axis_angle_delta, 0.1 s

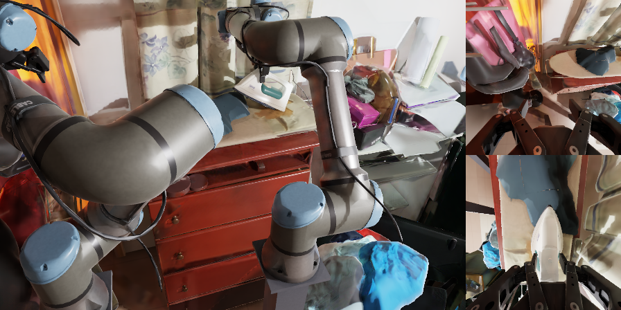R 768 -422 154, 0 -1 -100, 100 10 0, 52. L 376 322 409, 46 -3 -89, -2 -100 3, 87. Camera -558 28 817, 77 -20 -61, -25 -97 0

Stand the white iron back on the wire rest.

right position: 0.0 0.0 0.0; rotation: 0.19 0.98 -0.10 0.1; gripper: 1.1
left gripper: 8.8
